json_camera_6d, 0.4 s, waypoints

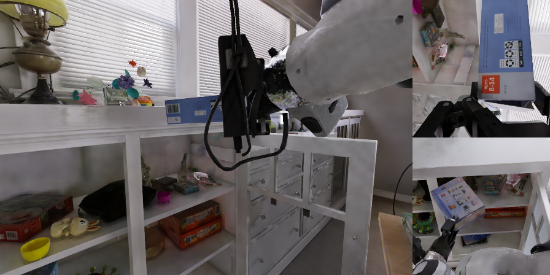R 69 -67 445, -29 7 95, -6 -100 6, 64. Camera -28, -1 -99 -11
{"arm": {"position": [0.069, -0.067, 0.445], "rotation": [-0.956, 0.041, -0.292, -0.060, -0.997, 0.057], "gripper": 0.064}}

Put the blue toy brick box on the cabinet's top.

{"arm": {"position": [0.034, -0.186, 0.443], "rotation": [-0.952, 0.043, -0.301, -0.048, -0.999, 0.008], "gripper": 0.027}}
